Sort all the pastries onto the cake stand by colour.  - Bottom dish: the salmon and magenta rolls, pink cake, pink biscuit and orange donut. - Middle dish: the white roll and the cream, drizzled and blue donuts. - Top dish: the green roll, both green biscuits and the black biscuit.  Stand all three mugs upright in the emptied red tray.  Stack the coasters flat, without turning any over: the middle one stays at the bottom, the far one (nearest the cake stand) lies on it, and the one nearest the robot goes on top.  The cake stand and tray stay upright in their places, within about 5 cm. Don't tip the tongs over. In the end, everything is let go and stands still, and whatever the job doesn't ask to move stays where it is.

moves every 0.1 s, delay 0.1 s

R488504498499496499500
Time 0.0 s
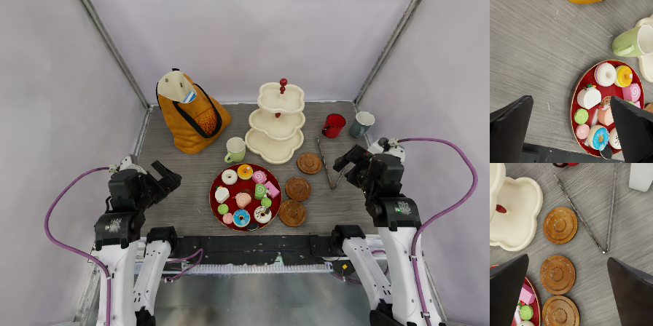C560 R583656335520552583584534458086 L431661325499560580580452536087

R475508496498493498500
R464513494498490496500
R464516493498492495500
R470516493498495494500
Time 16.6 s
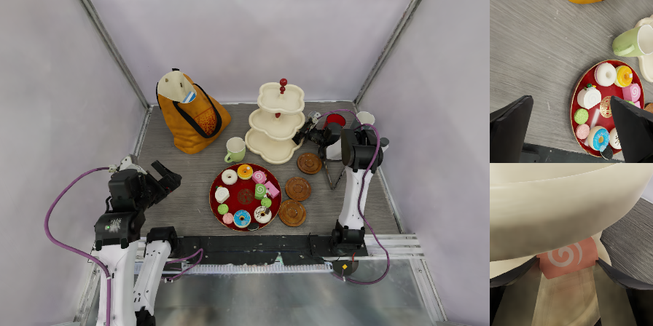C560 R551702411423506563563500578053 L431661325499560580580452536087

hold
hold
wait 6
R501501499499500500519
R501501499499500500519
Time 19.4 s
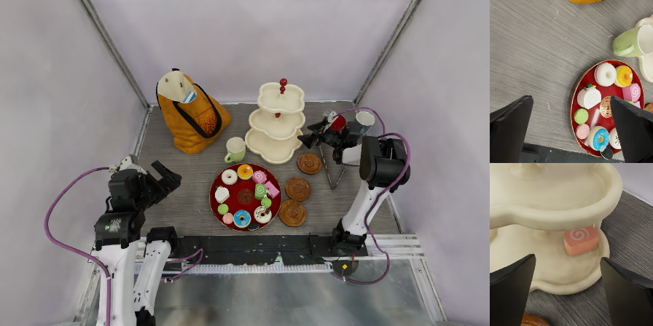C560 R560687395425511566566503575071 L431661325499560580580452536087

R481500458493503490500
R478504459493503489500
R478505460492504489500
R480506460492505489500
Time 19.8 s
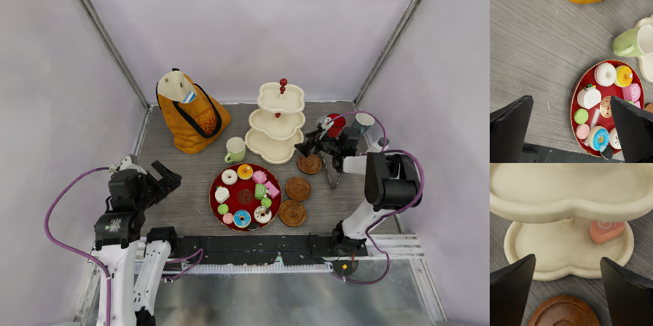C560 R554685382428521566568502573071 L431661325499560580580452536087

R481507460492506489500
R482507460491506490500
R483508460491506490500
R484508460490507490500
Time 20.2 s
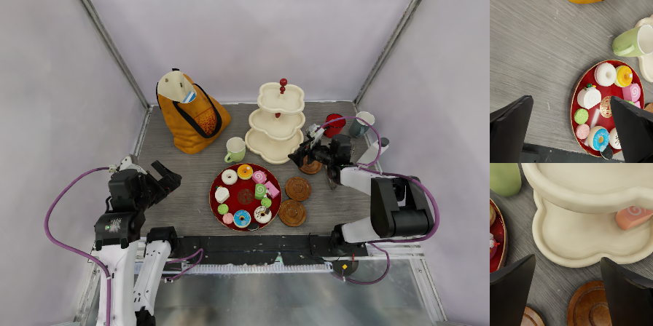C560 R546685370433533566570500571071 L431661325499560580580452536087

R484510459489507490500
R485510459488508491500
R486511459488509491500
R487513459487509491505
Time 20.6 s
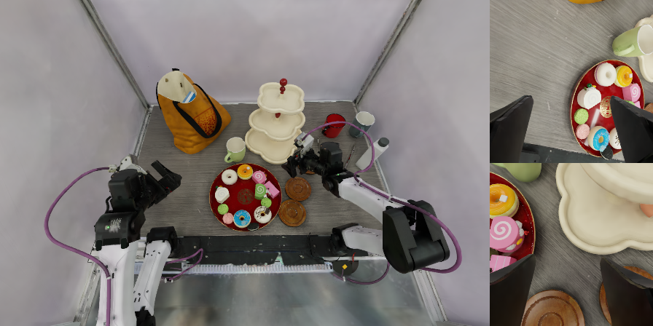C560 R538685358438543565572498570071 L431661325499560580580452536087

R487513458487510491505
R488513459487510491500
R489511460488511491500
R489508462488512492500
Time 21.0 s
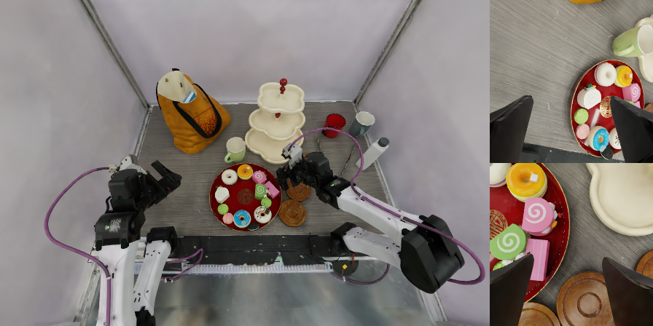C560 R531688344443555561573499568075 L431661325499560580580452536087

R489503465490512492500
R487497468491512493500
R484492470492513495500
R483492470492513495500
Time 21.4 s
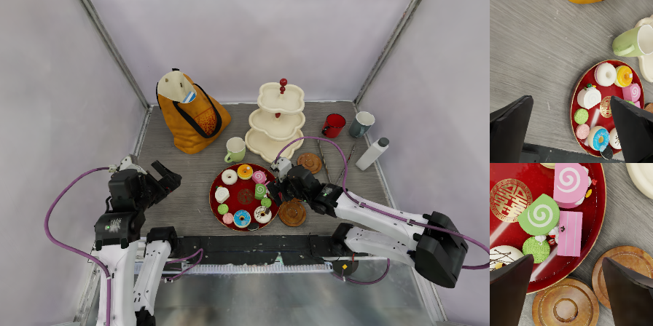C560 R525691330452567556575500566075 L431661325499560580580452536087

R483496469491513494500
R491497481494511495500
R492497483495511496500
R493496485496511497500
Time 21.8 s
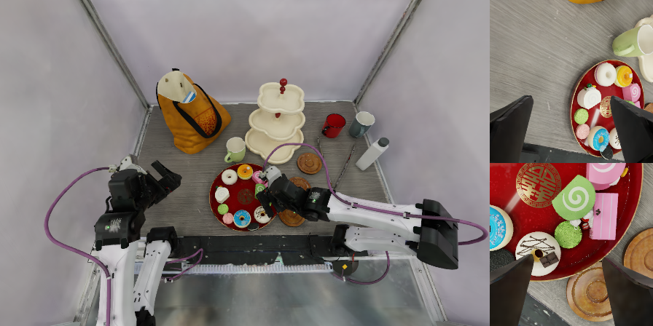C560 R519691319459575552578500562075 L431661325499560580580452536087

R489494483496509497500
R490493488498507499500
R493493492498507499500
R494494494499507499500
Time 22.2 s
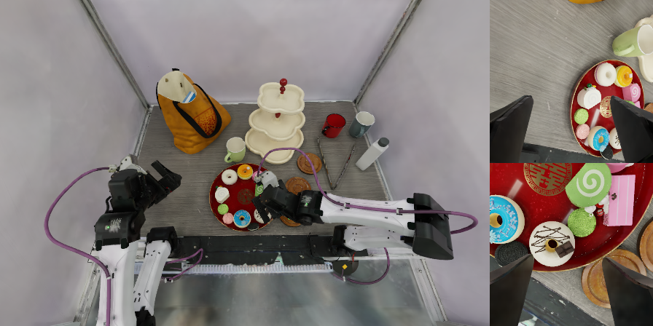C560 R517692313465579550581500558075 L431661325499560580580452536087

R492493493499505499500
R491493493499504500500
R492493495499504500500
R492493496500504500500
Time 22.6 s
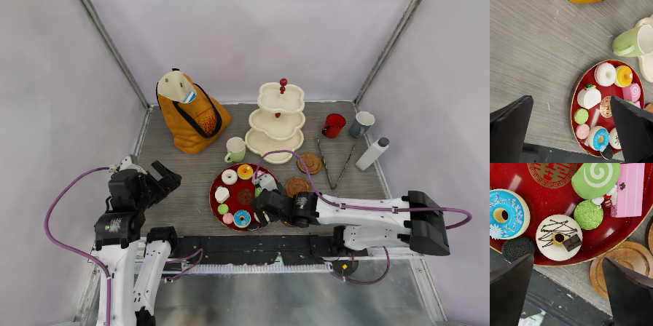C560 R515692310468582548583500556075 L431661325499560580580452536087

R492493495500504500500
R492493495500504500500
R494492498501503500500
R495492501502503500500
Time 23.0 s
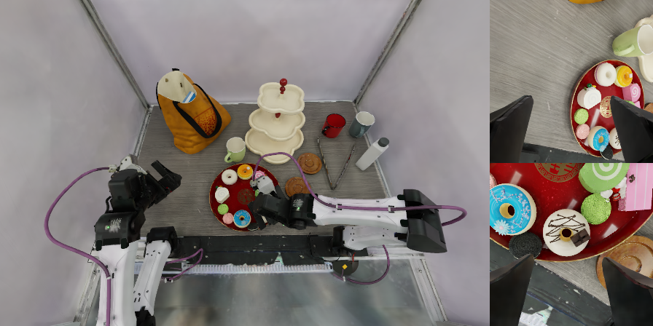C560 R514692308469583547584500555075 L431661325499560580580452536087

R496493503502503501500
R496493504502502501500
R496493504502502501500
R496493504
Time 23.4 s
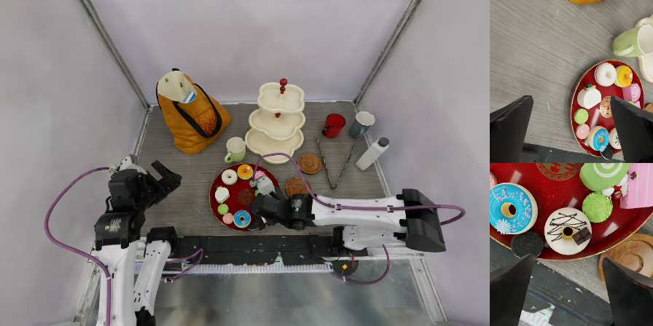C560 R514692307470583547584500554075 L431661325499560580580452536087

R496493504
R498496503
R499498501
hold
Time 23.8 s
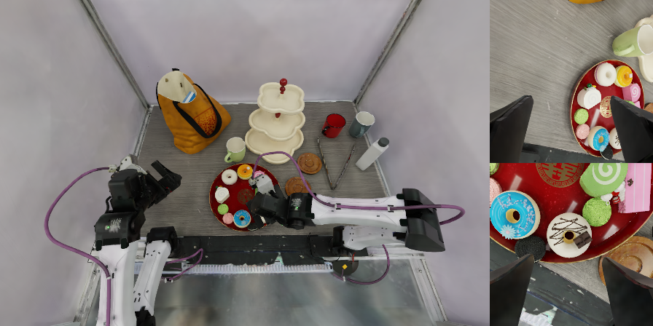C560 R513690308470582548585500553075 L431661325499560580580452536087

hold
hold
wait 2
R498513502500500500505
R497525503500500500505
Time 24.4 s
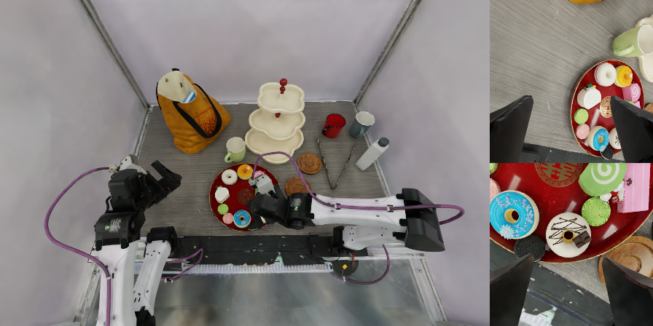C560 R513691308471582549585499552076 L431661325499560580580452536087

R497526503
R500531504
R500528504
R499527504
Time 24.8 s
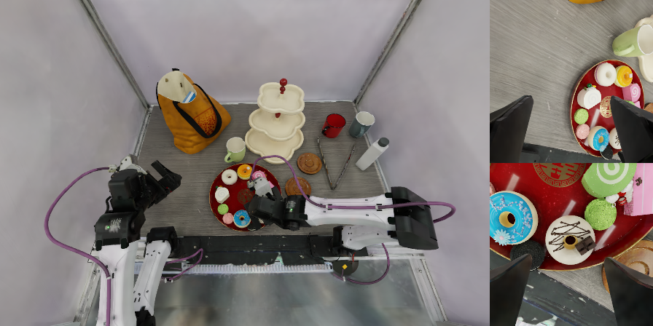C560 R512696308471583548585499552079 L431661325499560580580452536087

R500526504
R501521504
R502518504
R503516503
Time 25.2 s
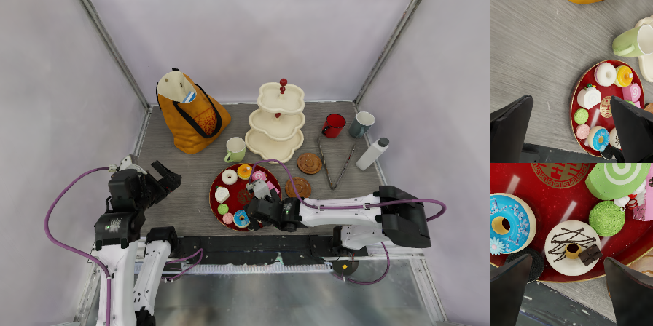C560 R510702309471582549585500552079 L431661325499560580580452536087

R504517502
R505518502
R506519503
R506517503
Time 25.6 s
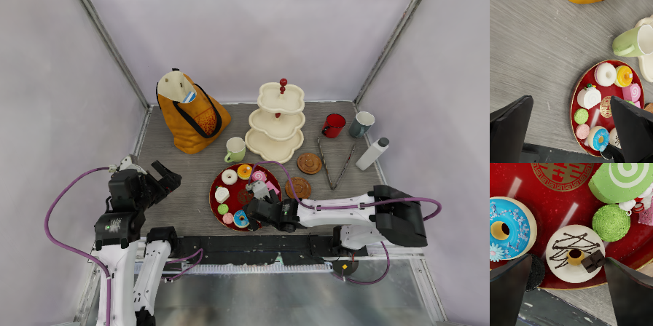C560 R510704309470582549586500552079 L431661325499560580580452536087

R506514502
R506511501
R507510500
R508510500
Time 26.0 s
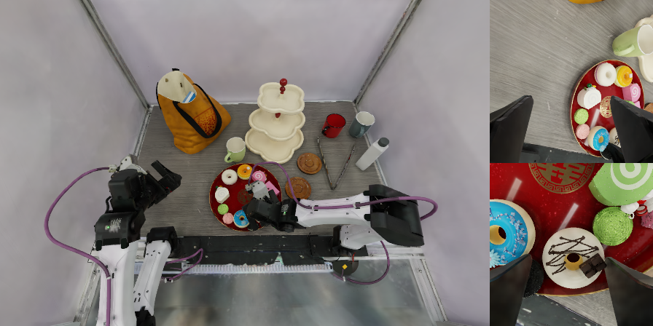C560 R509706310470582549586501552079 L431661325499560580580452536087

R508510500
R507508500
R503504500
R500502499
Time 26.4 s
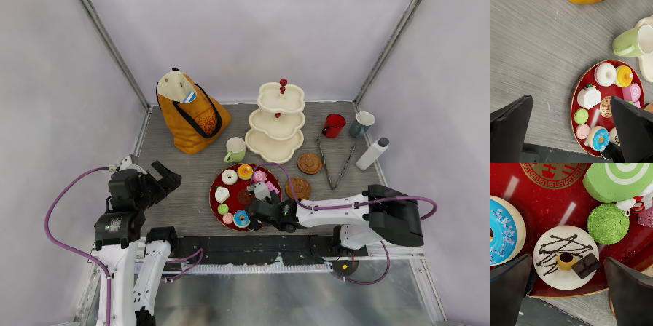C560 R511708310471582549585499552079 L431661325499560580580452536087

R499501498
R500501498
hold
hold
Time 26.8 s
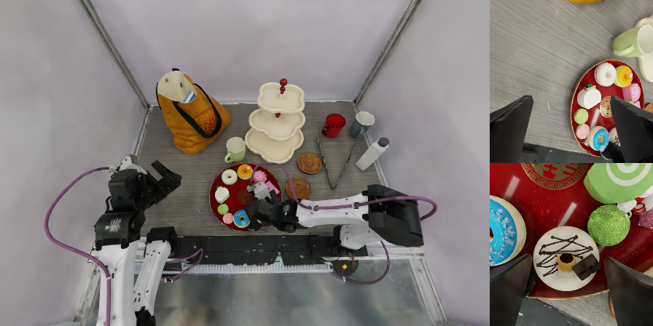C560 R511708310470582549585500553079 L431661325499560580580452536087

hold
hold
hold
hold
R500500500500500500473
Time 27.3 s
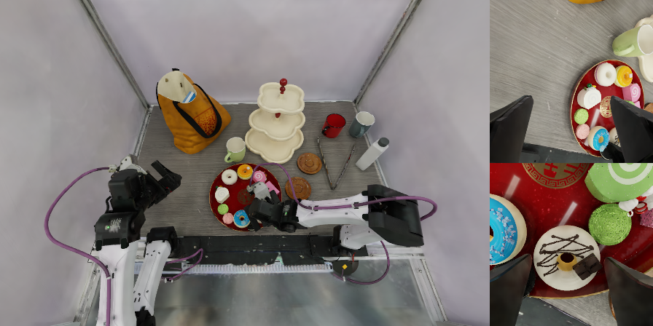C560 R511708310470582549585500553079 L431661325499560580580452536087

R501500500500500500473
R500500500500500500480
R500500500500500500492
R500499500500500500492
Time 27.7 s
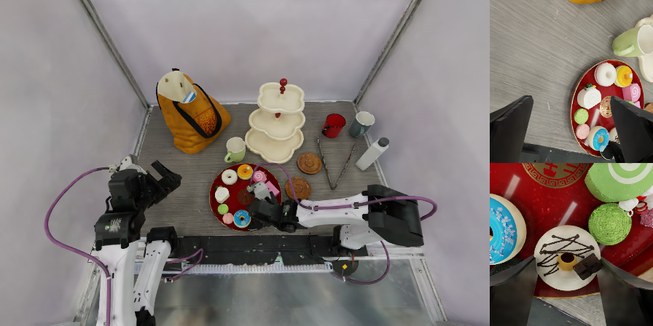C560 R511708310470582548585500553061 L431661325499560580580452536087

R500499500500500500492
R499494500
R499488501
R498478501
R496467502
R492457504
R489451505
R492462504
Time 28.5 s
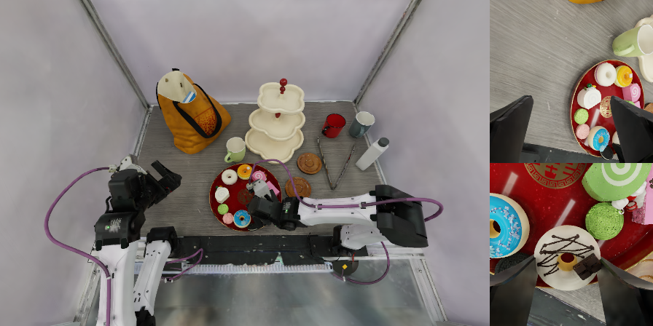C560 R511702310471583548585499553061 L431661325499560580580452536087

R497475502
R500486500
R499489501
R496488502
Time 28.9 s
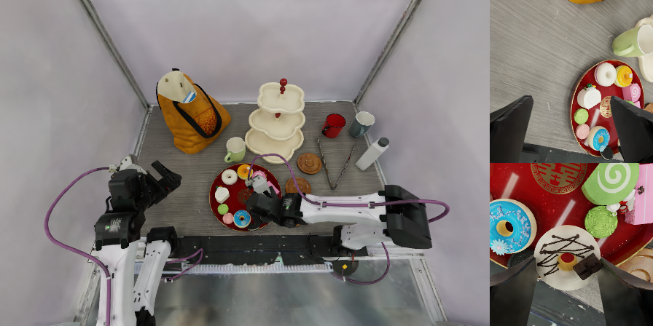C560 R511698311472583548585498553061 L431661325499560580580452536087

R494487502501499503490
R493487502501500503490
R494489502501500503490
R496494501
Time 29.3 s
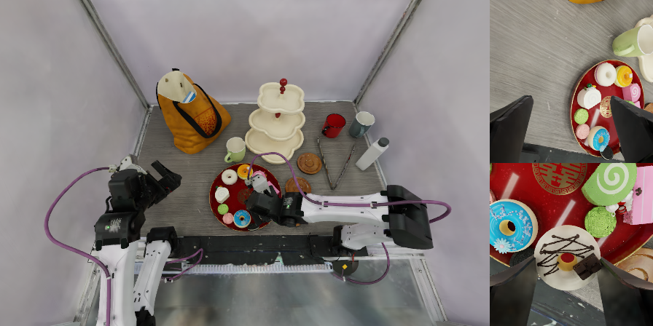C560 R510695311471583548585499553061 L431661325499560580580452536087

hold
hold
hold
R507496510502498501490
R514492519504497502490
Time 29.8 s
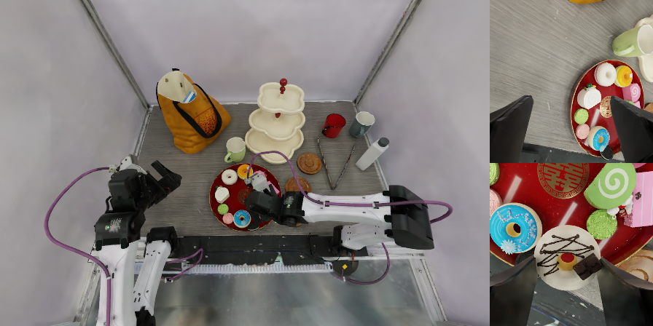C560 R509694311470582548585500553061 L431661325499560580580452536087

R522487528506495503490
R526488531506493503490
R526491530506490502490
R524493529506488502490
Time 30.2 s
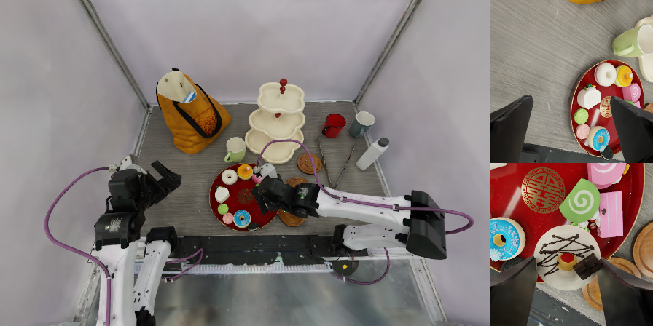C560 R516688321466578553585501553061 L431661325499560580580452536087

R522494528506487502490
R521493527506486502490
R519492528506486503490
R517492528506486503490
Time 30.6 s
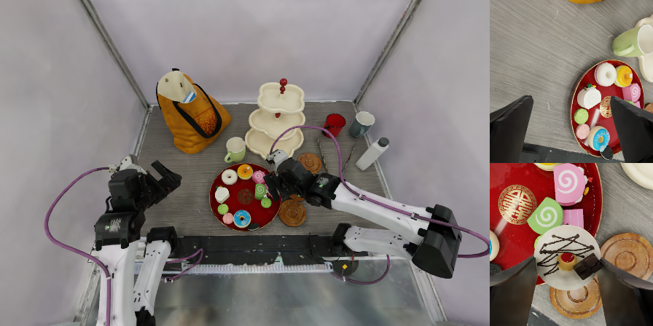C560 R525683331461574555582500557061 L431661325499560580580452536087

R516492528506485504490
R515492527506485505490
R514489529507484506490
R512485530508484507490
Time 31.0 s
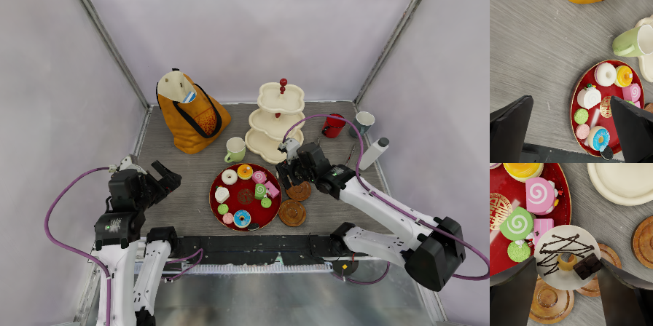C560 R535680341457571556579500561061 L431661325499560580580452536087

R509481532509483507490
R507478534509483508490
R507477537510483508490
R508478537510483509490
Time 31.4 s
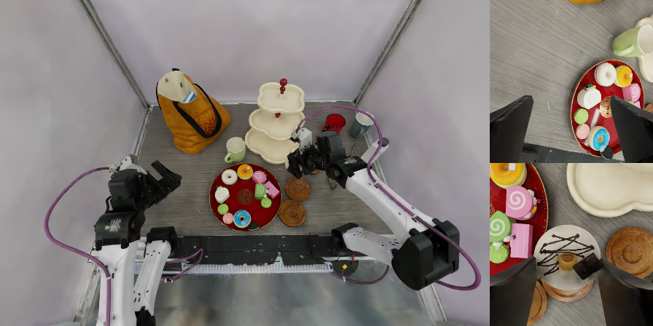C560 R543676351450566556574500567061 L431661325499560580580452536087

R508480537509483509490
R508480537509482509490
R508481537509482509490
R509482535508482509490
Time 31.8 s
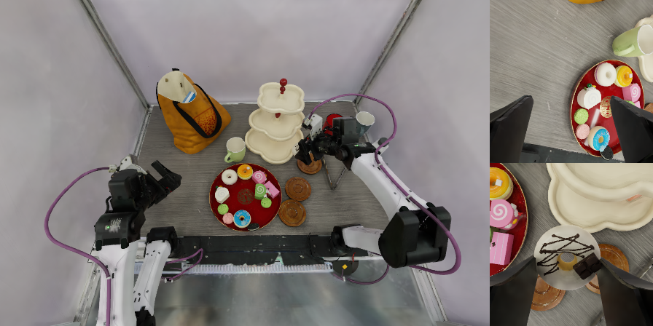C560 R550671363441559555568500573061 L431661325499560580580452536087

R509486533507482509490
R508488531506482509490
R508490531505482510490
R508491531504482510490
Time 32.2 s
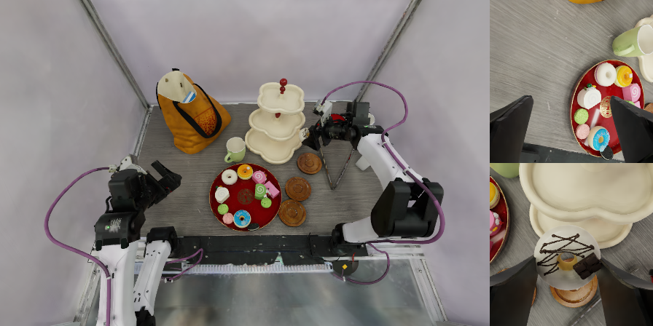C560 R557666376433552552561498580061 L431661325499560580580452536087

R508493531504481511490
R508495530503481511490
R507498529502481512490
R506498529502481513490
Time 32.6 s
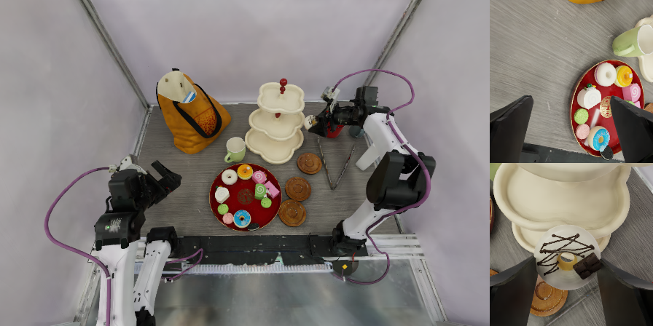C560 R563663389424546546550497586061 L431661325499560580580452536087

R502500526501481513490
R499500524500482513490
R488503518498485513490
R479505513497487512490
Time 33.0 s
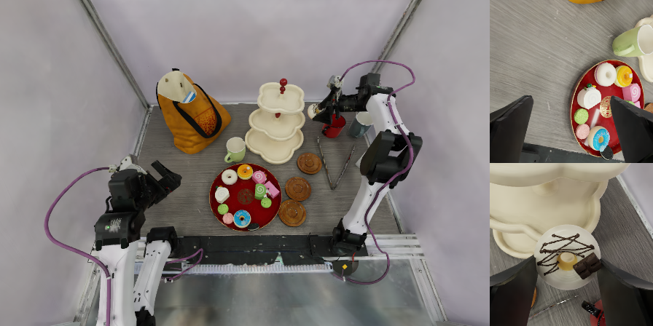C560 R568662403416540537538494592061 L431661325499560580580452536087

R470508503495491511490
R466506501496493510490
R463507499496495509490
R465508500496496508490
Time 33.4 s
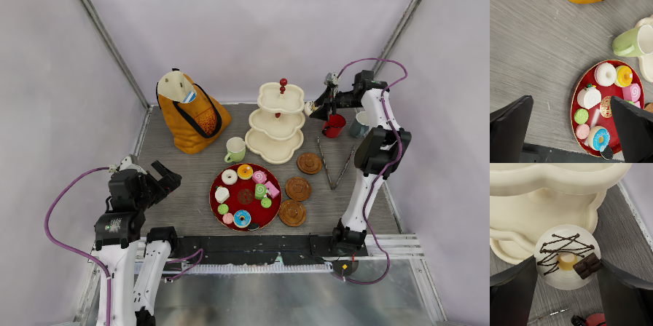C560 R564664407413537532532495595061 L431661325499560580580452536087

R469507501497497508490
R473502502498498507490
R479500500499498506490
R481500499499498505490
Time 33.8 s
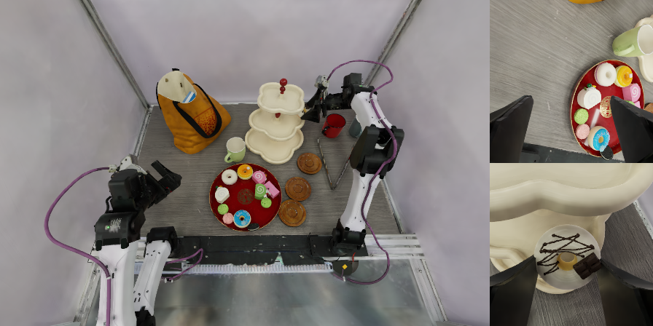C560 R557669409411536530531499595061 L431661325499560580580452536087

R483501498499498505490
R483503497499499505490
R485503496498498504490
R486502495499498504490
